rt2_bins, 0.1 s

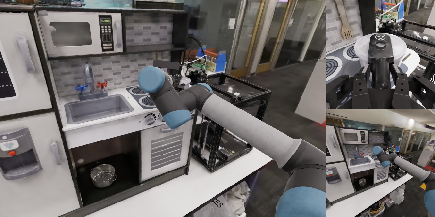R 700 32 610, 50 -76 -42, -84 -55 0, 38. Camera 143 555 920, 66 -57 -48, -63 -77 4

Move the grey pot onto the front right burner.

0 127 127 128 128 128 131 122
